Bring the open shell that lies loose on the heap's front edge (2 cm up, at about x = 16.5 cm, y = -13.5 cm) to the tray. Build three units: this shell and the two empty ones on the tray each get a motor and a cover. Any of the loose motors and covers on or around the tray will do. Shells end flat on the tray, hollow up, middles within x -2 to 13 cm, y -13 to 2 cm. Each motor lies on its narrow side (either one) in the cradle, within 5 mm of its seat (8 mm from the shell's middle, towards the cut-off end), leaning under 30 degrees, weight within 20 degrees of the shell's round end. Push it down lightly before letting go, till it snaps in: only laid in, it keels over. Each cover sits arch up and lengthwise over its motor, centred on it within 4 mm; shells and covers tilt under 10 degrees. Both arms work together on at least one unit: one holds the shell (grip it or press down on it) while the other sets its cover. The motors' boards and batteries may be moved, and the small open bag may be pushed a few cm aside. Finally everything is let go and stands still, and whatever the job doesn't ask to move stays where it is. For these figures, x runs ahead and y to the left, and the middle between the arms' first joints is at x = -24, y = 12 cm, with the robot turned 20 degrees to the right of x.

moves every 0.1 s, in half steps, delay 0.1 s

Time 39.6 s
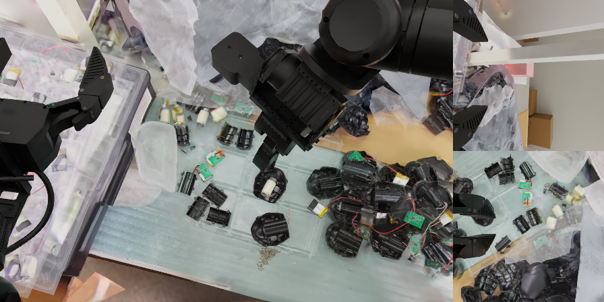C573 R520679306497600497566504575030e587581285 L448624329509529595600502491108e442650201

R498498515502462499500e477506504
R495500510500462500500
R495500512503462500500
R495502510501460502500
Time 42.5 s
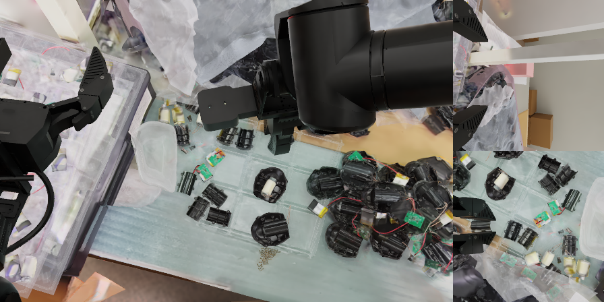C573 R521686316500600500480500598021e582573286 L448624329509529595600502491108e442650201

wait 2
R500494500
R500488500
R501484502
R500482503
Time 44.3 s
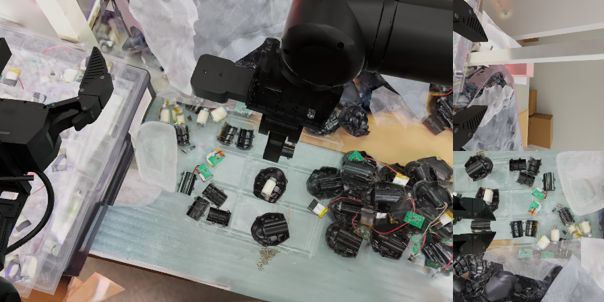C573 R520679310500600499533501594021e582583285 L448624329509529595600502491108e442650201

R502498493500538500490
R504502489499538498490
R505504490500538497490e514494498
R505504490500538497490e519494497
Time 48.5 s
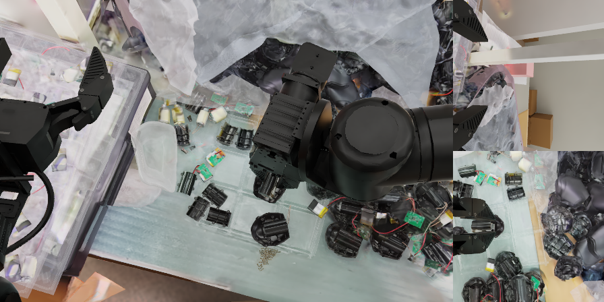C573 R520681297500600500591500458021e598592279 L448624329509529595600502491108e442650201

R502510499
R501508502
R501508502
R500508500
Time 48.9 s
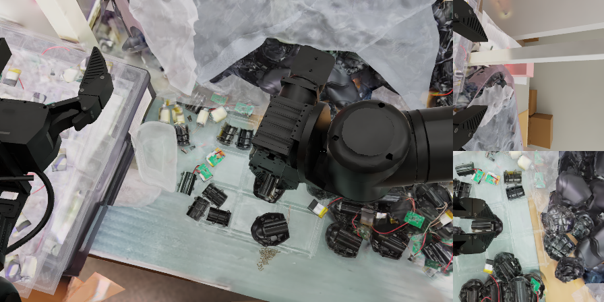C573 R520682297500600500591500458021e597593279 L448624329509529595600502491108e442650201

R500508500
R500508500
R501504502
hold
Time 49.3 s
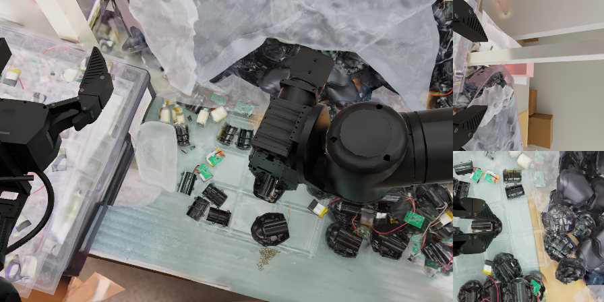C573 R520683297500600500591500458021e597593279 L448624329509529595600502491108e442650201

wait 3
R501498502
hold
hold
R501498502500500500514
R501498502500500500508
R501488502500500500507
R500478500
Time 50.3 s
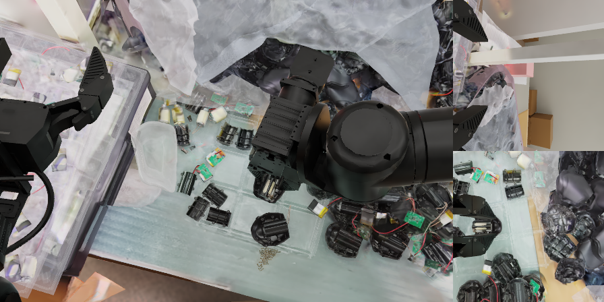C573 R520683297500600500591500459028e597593279 L448624329509529595600502491108e442650201

R500474503500492500500
R501474504500484500500
R505474509500474500500
R506474513502464499500
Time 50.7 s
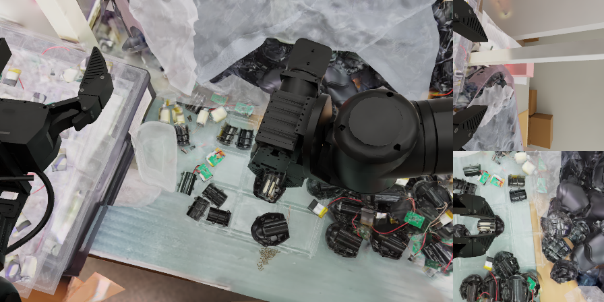C573 R520677297500600499595500470029e599589280 L448624329509529595600502491108e442650201

R507478520503462500500
R509482522501464502500
R514486525500464500500
R514488528502462499500
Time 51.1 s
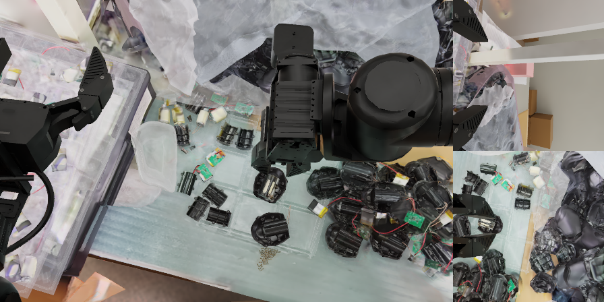C573 R521674300500600500600500495029e600585280 L448624329509529595600502491108e442650201

R514492528502464499500
R511494528502464499500
R510494526502462499500
R510496526500462500500
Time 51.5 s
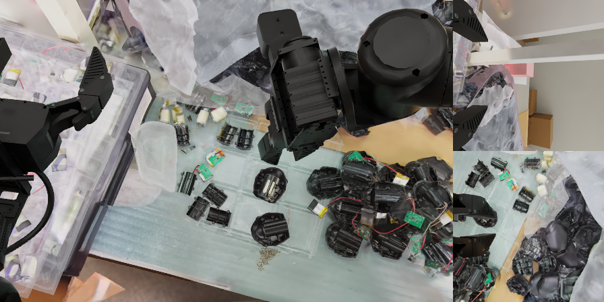C573 R524672305500600500596500527029e598580282 L448624329509529595600502491108e442650201

R511496528500462500500
R511498528502462499500
R510498526502462499500e477498507
R511498525502462499500e477502507
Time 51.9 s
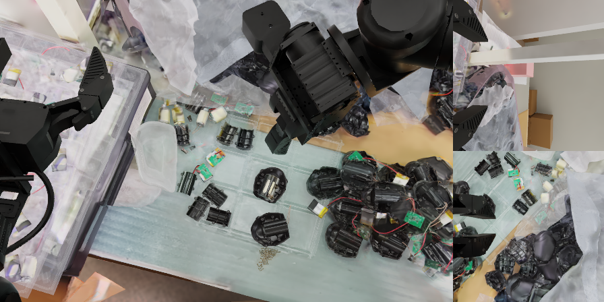C573 R527671311500600500584500554029e594578283 L448624329509529595600502491108e442650201

R507498523500462500500
R506500524500462500500
R506500524500462500500
R504500523500462500500
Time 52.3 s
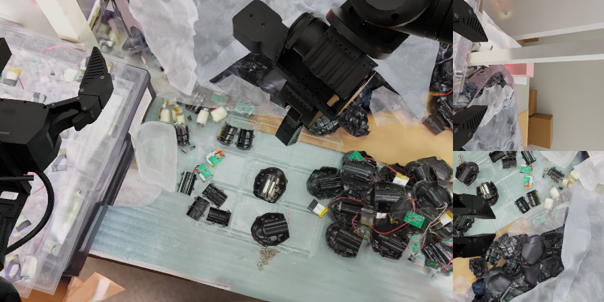C573 R530672316500600501565499576029e590578284 L448624329509529595600502491108e442650201

R503500521500462500500
R502500517498466501500
R495500507498478501500e493474504
R495502504500480500500e495462504
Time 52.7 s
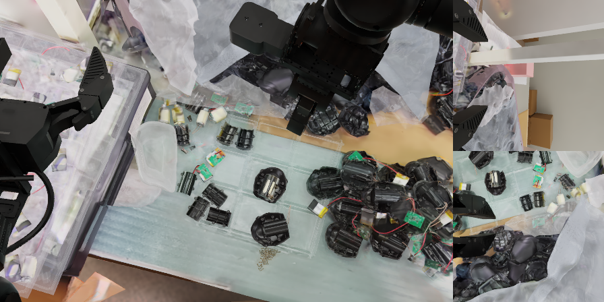C573 R530672319499600499547501588029e588578285 L448624329509529595600502491108e442650201

R508502515503474497500
R505502512502474499500
R505502509500470500500
R508504512500468500500e502460499
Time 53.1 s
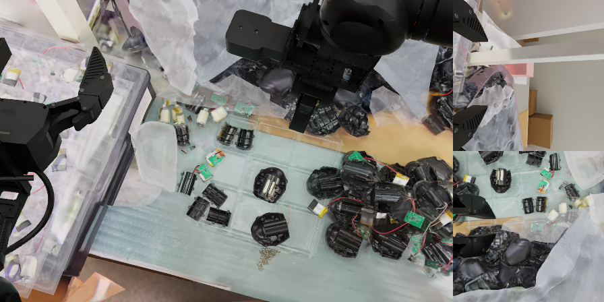C573 R531672322499600500528500596029e588572285 L448624329509529595600502491108e442650201

R509502508500476497500e499466498
R510500505502490496500
hold
hold
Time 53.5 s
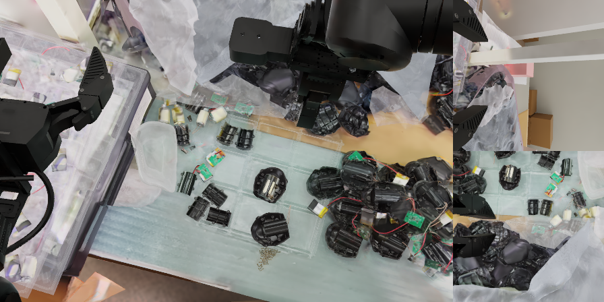C573 R533673323500600500519500598029e588569285 L448624329509529595600502491108e442650201

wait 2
R496516498500502500500
R496530498500506500500
R497530497
R499524498
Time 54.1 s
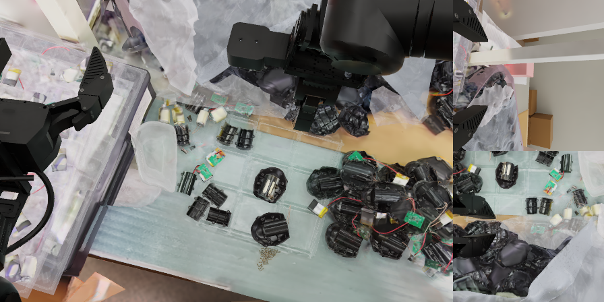C573 R532676323500600500521500598029e587570285 L448624329509529595600502491108e442650201

R498514501
R501510502
R500506503500500500471
R501504502500500500471
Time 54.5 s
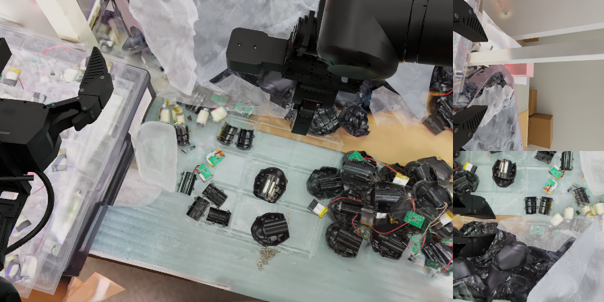C573 R532679323500600500521500598020e587572285 L448624329509529595600502491108e442650201

R501502502500502500480
R501500502500502500483
R503500500500500500483
R503500500500500500483
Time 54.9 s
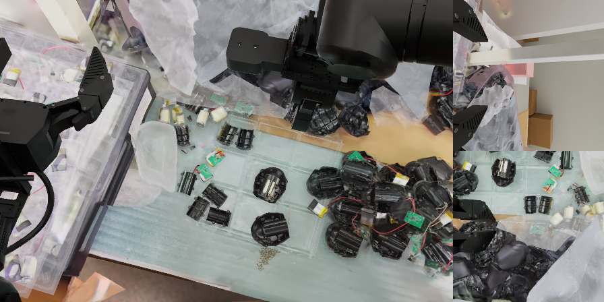C573 R531679323500600500521500598017e587572285 L448624329509529595600502491108e442650201

hold
hold
R499488493
R497476487
R490478480501504502490
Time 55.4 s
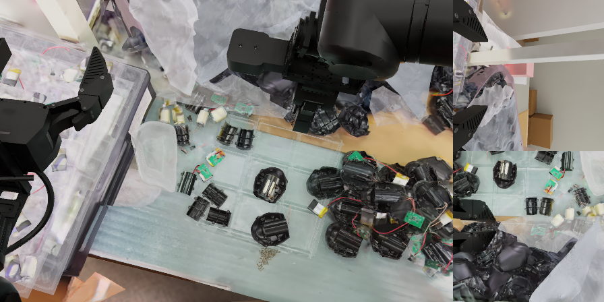C573 R532677321500600499522501598017e587572285 L448624329509529595600502491108e442650201

R489488472501510502490
R489500467498512501490e500502500
R489502470500514500490e496500501
R493502477502514499490
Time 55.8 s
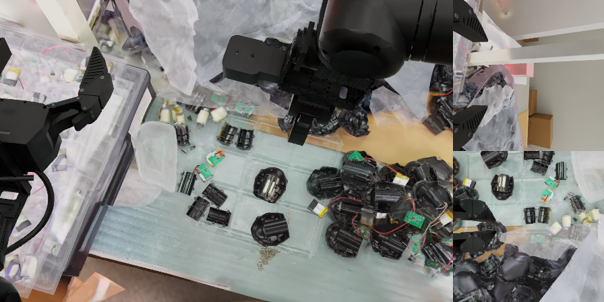C573 R530676315500600500531500595017e588573285 L448624329509529595600502491108e442650201

R490504477500514500490
R491504478500516500490
R493502480498516501490
R494502484498516501490e502492499
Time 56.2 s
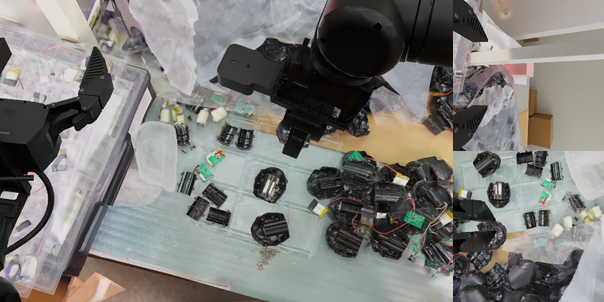C573 R528677310500600500541500591017e588574285 L448624329509529595600502491108e442650201

R495502486500516500490e502490499
R499506490502514499490
R495510486500514500490
R499518490500508500490
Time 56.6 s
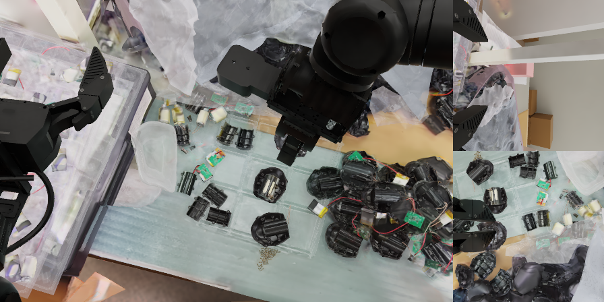C573 R527678307500600500552500586017e589574285 L448624329509529595600502491108e442650201

R502522496
R500520497
R499516498
R498514501
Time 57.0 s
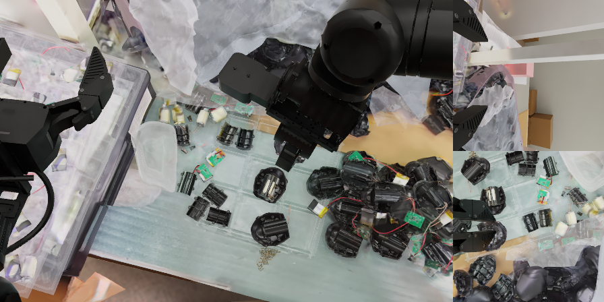C573 R528682307500600500552500585017e589577285 L448624329509529595600502491108e442650201

R497514500
R497512500
R497510500
R497506500
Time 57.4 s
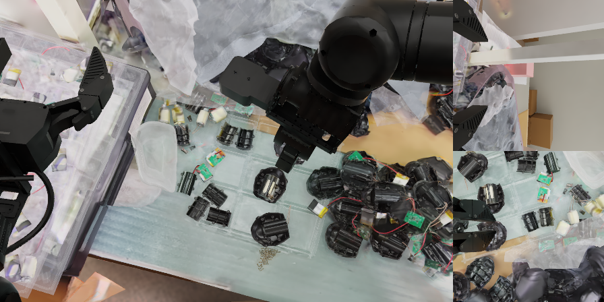C573 R528684307500600500552500585017e589578285 L448624329509529595600502491108e442650201

R496504498
R497502500
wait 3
R499500498500500500514
R499498498500500500510
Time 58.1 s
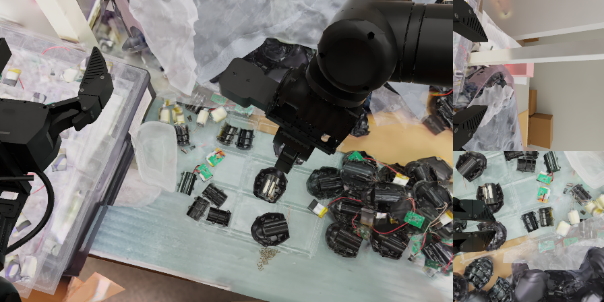C573 R527685307500600500552500585018e588578285 L448624329509529595600502491108e442650201

R497482500500500500508
R496466501
R470462511505516506500
R444468518509530511500
